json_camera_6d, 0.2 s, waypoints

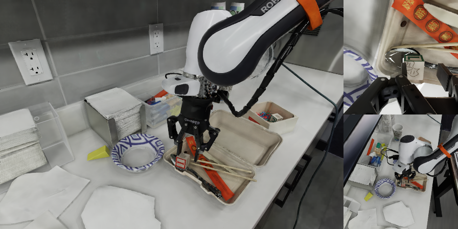R 44 107 524, -12 93 35, 89 26 -38, 48. Camera 431, 1 -84 -54
{"arm": {"position": [0.044, 0.107, 0.524], "rotation": [0.443, -0.261, 0.858, 0.888, 0.258, -0.380], "gripper": 0.048}}

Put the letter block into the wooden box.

{"arm": {"position": [0.036, 0.117, 0.533], "rotation": [0.443, -0.263, 0.857, 0.886, 0.272, -0.375], "gripper": 0.047}}
